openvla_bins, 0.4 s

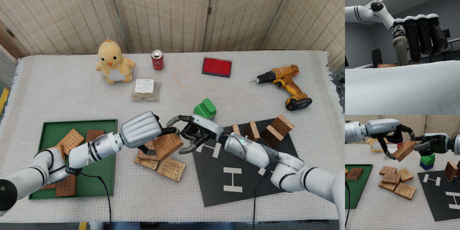R 10 72 717, -92 21 -32, -37 -70 61, 91, tips -23 73 143, -26 152 150, -37 81 95, -41 87 70, -53 92 57. L -21 84 716, 65 48 59, 72 -63 -28, 85, tips 0 74 139, 12 150 148, 23 82 97, 37 84 82, 59 86 88. Camera 902, -2 -41 -91

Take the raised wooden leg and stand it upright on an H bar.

128 128 128 128 127 128 127 129 137 122 125 118 128 128 128 128 128 128 128 128 128 128 128 128 128 128 128 128 101 128 128 128 128 128 128 128 128 128 128 128 128 128 128 128
